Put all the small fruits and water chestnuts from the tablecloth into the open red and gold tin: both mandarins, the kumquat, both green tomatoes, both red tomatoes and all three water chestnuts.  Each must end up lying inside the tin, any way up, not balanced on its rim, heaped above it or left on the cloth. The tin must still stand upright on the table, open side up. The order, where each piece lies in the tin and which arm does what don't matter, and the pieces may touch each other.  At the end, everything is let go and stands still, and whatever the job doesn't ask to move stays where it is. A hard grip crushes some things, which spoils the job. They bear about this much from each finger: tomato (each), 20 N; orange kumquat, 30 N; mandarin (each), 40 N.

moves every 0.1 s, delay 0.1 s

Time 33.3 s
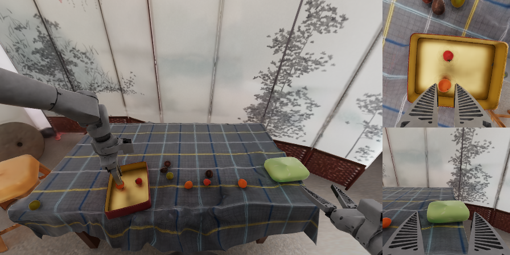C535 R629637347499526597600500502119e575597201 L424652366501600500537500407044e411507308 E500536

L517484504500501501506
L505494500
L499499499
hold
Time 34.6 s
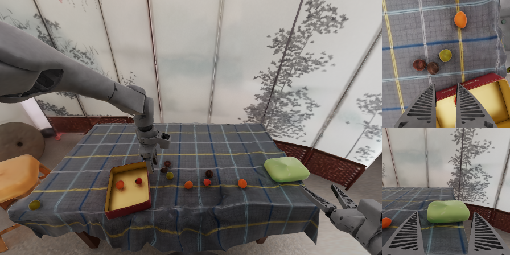C535 R629637347499526597600500502119e575597201 L465654380500600501481501402049e439510319 E500536

L543512491498516500500e528511503
L518506494499507500500e512505501
L504502499
hold
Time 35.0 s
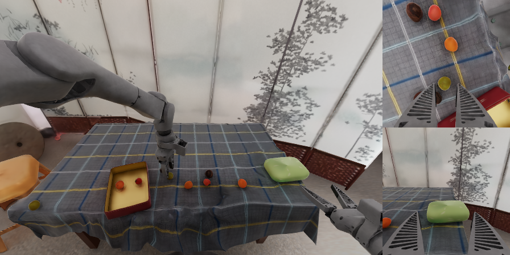C535 R629637347499526597600500502119e575597201 L476657378500600500468500405049e448514321 E500536

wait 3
L499503502
L499505504
L499510502
L500513499
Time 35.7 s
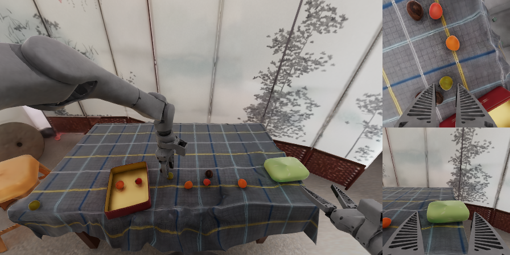C535 R629637347499526597600500502119e575597201 L476659379500600501467501405049e449516321 E500536

L500515498
L500516500
L500512500
L500511499500500500495
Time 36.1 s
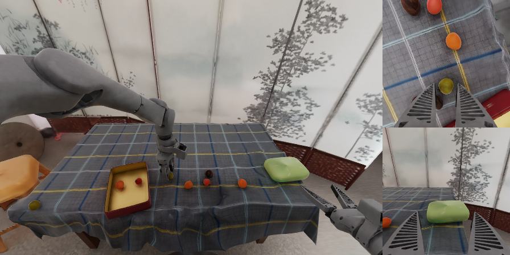C535 R629637347499526597600500502119e575597201 L476664379500600500467500405049e450520321 E500536

L500511499500500500495
L500507499500500500495
L500503500500500500495
L500501500500500500495
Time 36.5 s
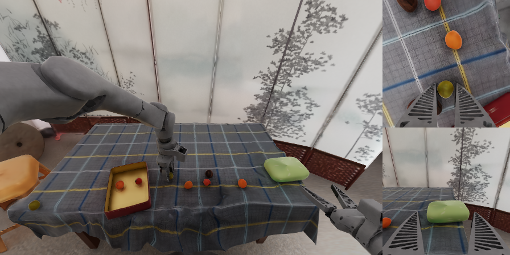C535 R629637347499526597600500502119e575597201 L476667379500600500468500405040e451522322 E500536

L500500500500500500495
L500500500500500500495
L500500500500500500495
L500500500500500500495
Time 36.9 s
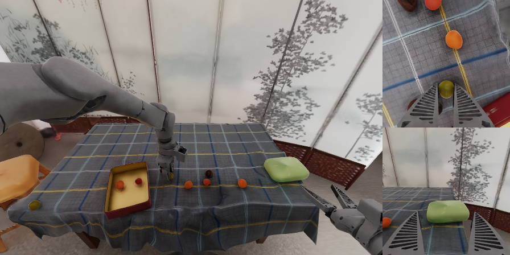C535 R629637347499526597600500502119e575597201 L476667379500600500468500405035e451522322 E500536

L500500500500500500495
L500500500500500500495
L500488500500500500508
L500476500
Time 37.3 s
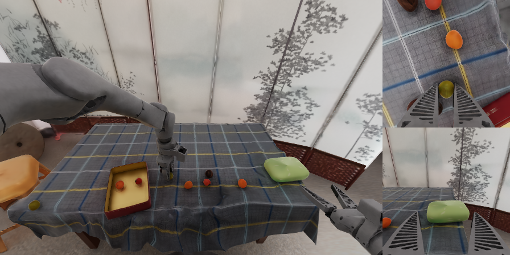C535 R629637347499526597600500502119e575597201 L476666379500600500467500406034e450520321 E500536

L491462502
L482455503
L471458506
L466464507
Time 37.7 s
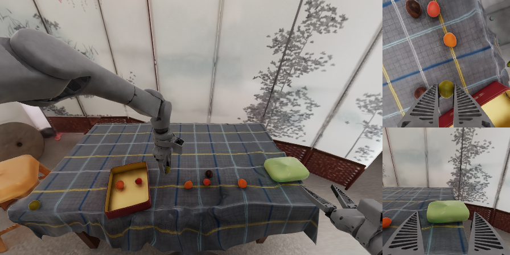C535 R629637347499526597600500502119e575597201 L470651379500600500467500406034e445511320 E500536

L478479505
L494492503
L500499499
hold
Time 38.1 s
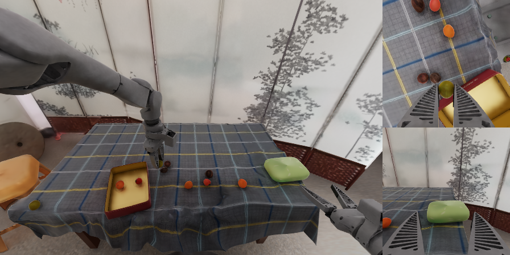C535 R629637347499526597600500502119e575597201 L465647380500600500468500405035e439506318 E500536

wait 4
L489501502501501501500e494499499
L464506508505502502500e477500496
L441513511509504502500e458501492
L435516507510505500500e449502487
L447514500508505499500e453503485
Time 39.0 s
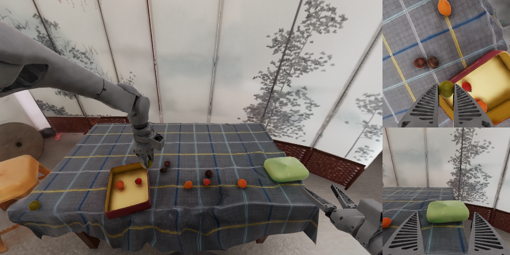C535 R629637347499526597600500502119e575597201 L444651383497599511461509408035e429507315 E500536

L469508497505503499500e467503488
L489503498e485501494
L498501500
hold
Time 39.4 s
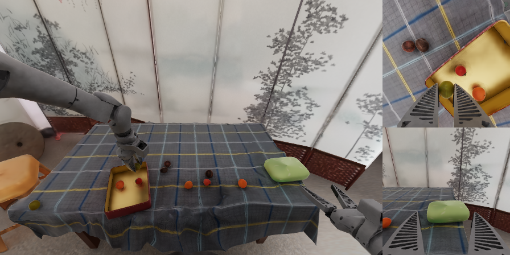C535 R629637347499526597600500502119e575597201 L436653382498599515459513410035e419508312 E500536

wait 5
L500506501
L500511502
L499514502
L500515502
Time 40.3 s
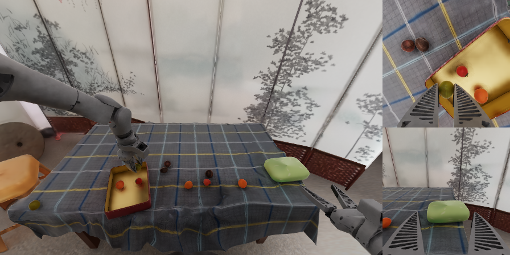C535 R629637347499526597600500502119e575597201 L436657383498599516459513410034e420510313 E500536

L500515502
L500515502
L499515502
L499513501
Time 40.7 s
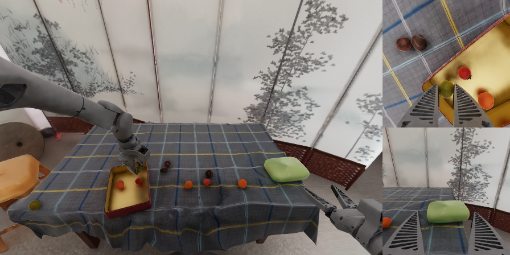C535 R629637347499526597600500502119e575597201 L436663384498599516459513410034e421514315 E500536

L500511501
L501506501500500500514
L500502501500500500508
hold
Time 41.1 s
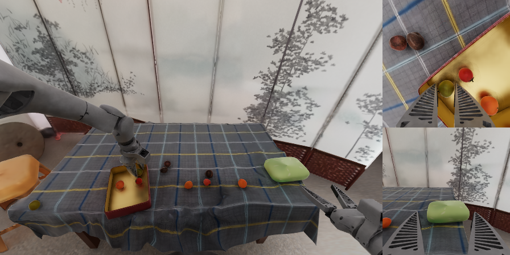C535 R629637347499526597600500502119e575597201 L436666384498599515459513410044e422517316 E500536

hold
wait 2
L501491499
L501483497
L504473494
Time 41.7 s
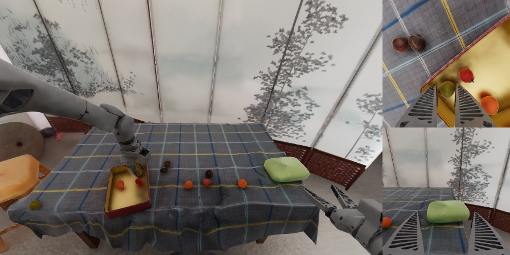C535 R629637347499526597600500502119e575597201 L437663384499599515458514410043e422514315 E500536

L508468492
L516470493501499500505
L520475493500499500505
L512485496
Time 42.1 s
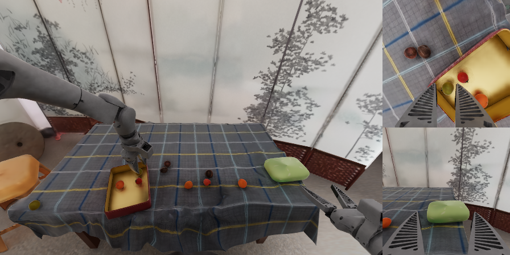C535 R629637347499526597600500502119e575597201 L443652381499599515459514410046e420507313 E500536

L503494500
hold
L499500498
L498500499
L499499499
hold
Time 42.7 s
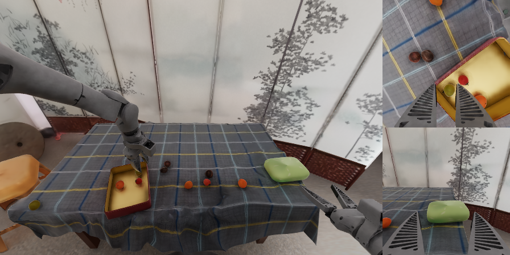C535 R629637347499526597600500502119e575597201 L444651381499599515459513410046e421505312 E500536

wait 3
L506500500e504500501
L522501502500499500500e518501507
L546504503498497500500e536504513
L568507499497497501500e551509517
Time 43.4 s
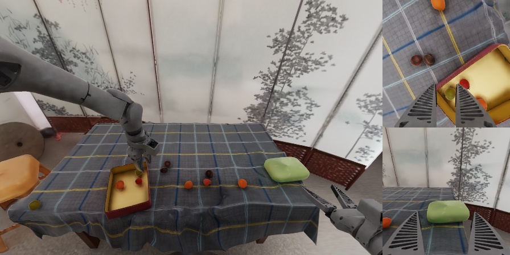C535 R629637347499526597600500502119e575597201 L453650382499599514462513408046e429506315 E500536

L583512485495497501500e560513515
L589516469492497500500e563515510
L585516460492498499500e559515504
L571514459493499499500e547513500
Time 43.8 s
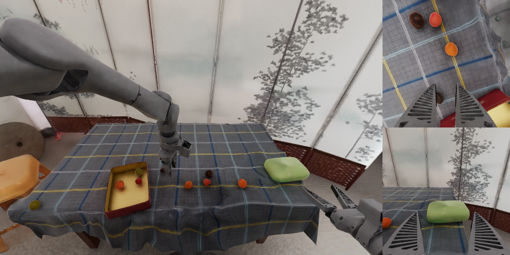C535 R629637347499526597600500502119e575597201 L489655372500600504467504406046e449510320 E500536

L545509472495500500500e530510499
L518505488e513505499
L504502497
hold
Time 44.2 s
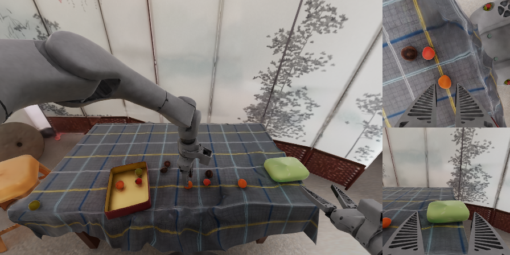C535 R629637347499526597600500502119e575597201 L500657366500600500467500405046e459513320 E500536

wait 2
L501503501
L503506503
L503510502
L502514501
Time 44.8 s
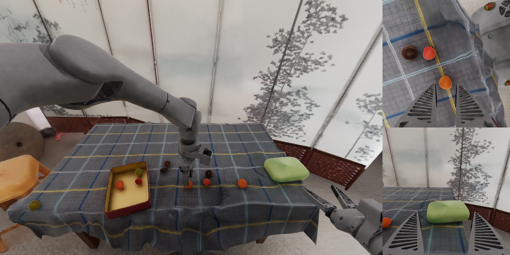C535 R629637347499526597600500502119e575597201 L501659366500600500468500405046e460515320 E500536

L500516500
L501516500
L501511501
L501510501501501499495
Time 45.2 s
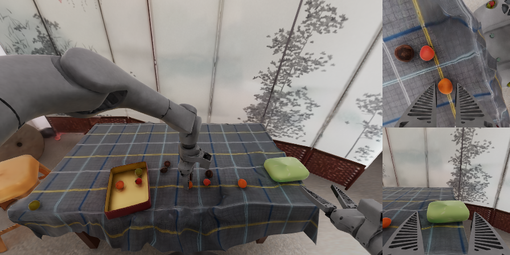C535 R629637347499526597600500502119e575597201 L501665366499600499468499405046e461519320 E500536

L501512501501501499495
L500508500500501500495
L500503501500500500495
L500501501500500500495
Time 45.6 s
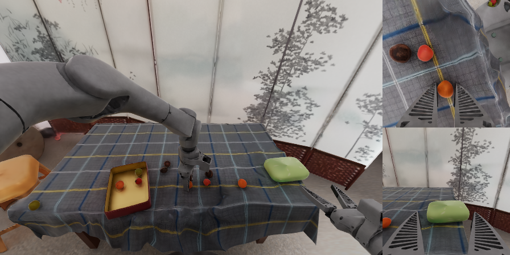C535 R629637347499526597600500502119e575597201 L501667366500600500468500405038e462521320 E500536

L500500501500501500495
L501500500500501500495
L501500501501501500495
L500500501501500500495
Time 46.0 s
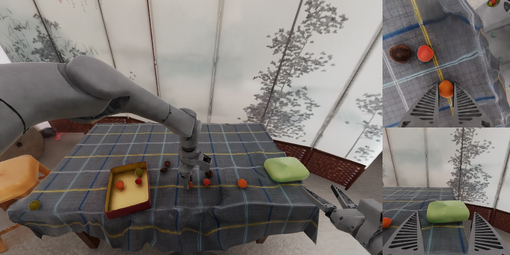C535 R629637347499526597600500502119e575597201 L501667366500600500468500405033e462521320 E500536

L499500501500500500495
L499500501500500500508
L500488501
L500476500
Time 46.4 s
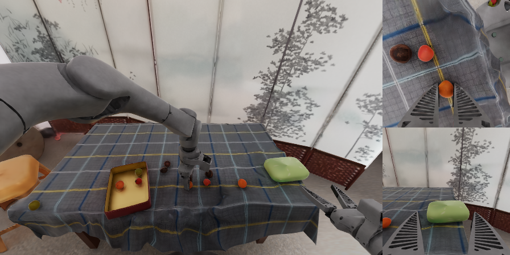C535 R629637347499526597600500502119e575597201 L501666366500600500467500406033e461519320 E500536

L492462500
L483455500
L473458501
L466465500
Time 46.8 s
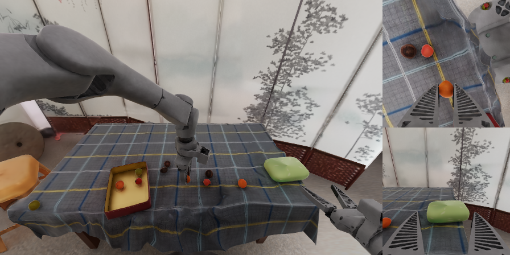C535 R629637347499526597600500502119e575597201 L495651365500600500467500406033e455509319 E500536

L478480499
L494491501
L500498500
hold
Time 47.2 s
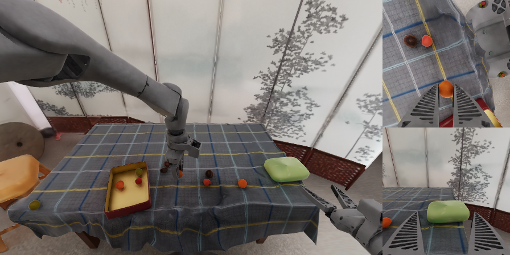C535 R629637347499526597600500502119e575597201 L489647365500600500467500405033e448502318 E500536

hold
L491500502500495499500e493499499
L465503507501484498500e476498498
L433507509502470498500e457498496
L410510502501461499500e444500491
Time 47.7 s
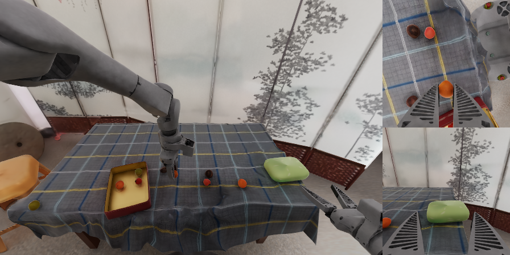C535 R629637347499526597600500502119e575597201 L476649367502600501489502401033e440502316 E500536

L405512489499461501500e442502487
L418512479498467502500e450503485
L448508481499478501500e467502488
L479503491500491500500e485500494
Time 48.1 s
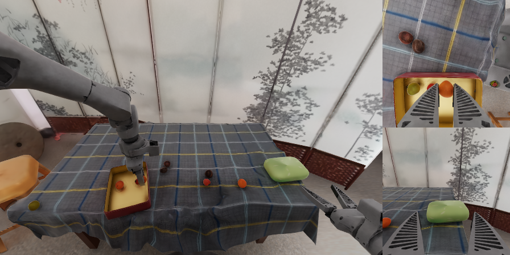C535 R629637347498526597600500502119e575597201 L444654360500600500534500406033e423503312 E500536

L496499498
hold
hold
hold
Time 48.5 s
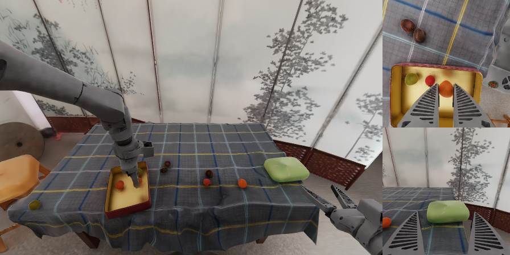C535 R629637347499526597600500502119e575597201 L443654360500600500535500406033e420503311 E500536

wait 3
L499506499
L499512499
L500515498
L502516499
L503516500
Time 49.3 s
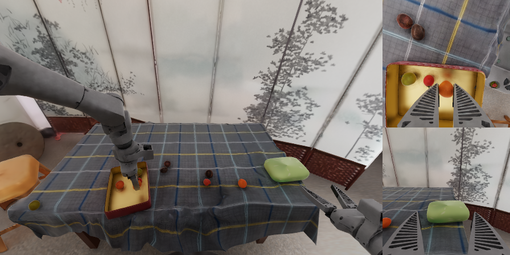C535 R629637347499526597600500502119e575597201 L442659359500600500536500407033e421506312 E500536

L503515500
L503514500
L503512500
L503511501
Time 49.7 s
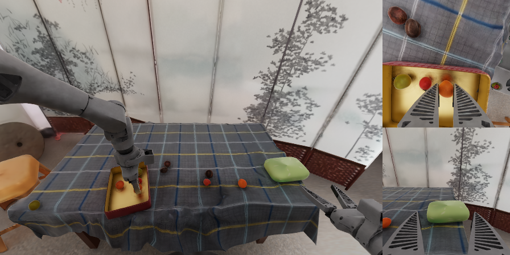C535 R629637347499526597600500502119e575597201 L442664358500600500536500407033e421510314 E500536

L503506502500500500514
L502502502500500500509
L502501502
hold
